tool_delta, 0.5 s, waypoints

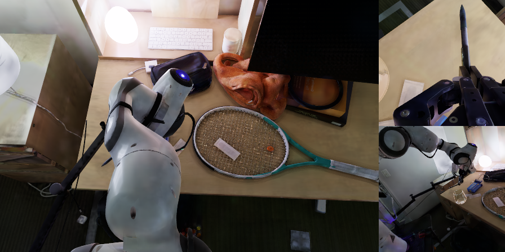R -202 867 319, -53 82 -21, -66 -24 71, 8. Camera 967, 0 92 40, 100 0 0

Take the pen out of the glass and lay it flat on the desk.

R465516571497511550492
